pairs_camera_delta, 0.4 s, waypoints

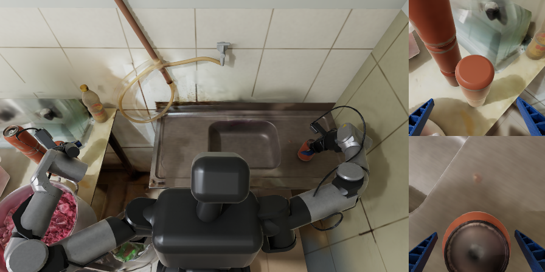R 543 60 1219, -23 20 95, 83 -46 30, 100. L -584 66 956, -57 -11 82, 68 -61 39, 100. Camera 1264, 0 -55 -84

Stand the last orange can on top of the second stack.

R: rotation rx=+0.1 ry=+0.0 rz=+0.1 grip=-50 | L: position x=+0 y=+0 z=+0 grip=+1
